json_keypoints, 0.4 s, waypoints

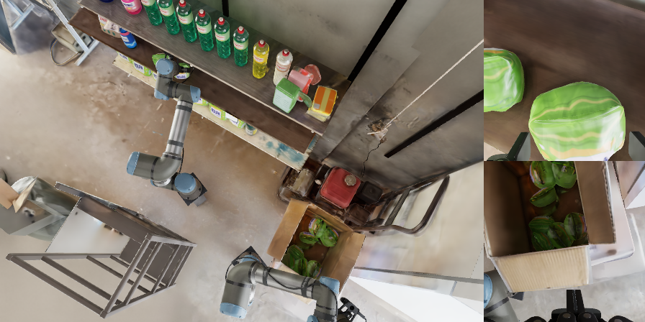R 168 -639 522, 14 20 -97, 19 -97 -17, 1. L 361 774 482, 35 34 -87, 70 -71 0, 87. Camera 22 -206 2099, 17 20 -96, 78 -63 0
{"right": {"points": [151.7, -662.4, 638.0, 166.5, -628.7, 523.3, 170.5, -648.8, 519.8]}, "left": {"points": [319.7, 733.1, 586.7, 399.2, 736.4, 482.1, 323.6, 812.4, 482.0]}}

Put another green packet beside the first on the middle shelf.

{"right": {"points": [152.5, -662.1, 638.8, 167.0, -628.6, 524.0, 170.9, -648.1, 520.6]}, "left": {"points": [302.4, 714.1, 618.3, 382.0, 716.5, 513.7, 306.3, 793.0, 513.1]}}
